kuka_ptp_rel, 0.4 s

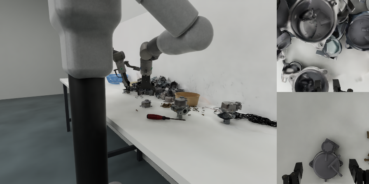R joints 47 16 -84 -95 80 52 -37, 336 130 74, 27 42 -87, 84 -54 0, 72. L joints -17 68 37 -83 -75 51 7, 404 480 34, 32 3 -95, -4 -100 -5, 18. Camera -156 -636 259, 49 85 -19, 86 -50 0

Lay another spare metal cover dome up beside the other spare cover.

R: GRIP(72.4)
L: PTP_REL {A1 -0.05, A2 -0.51, A3 1.20, A4 1.02, A5 1.17, A6 -1.91, A7 -1.06}
L: GRIP(0.0)
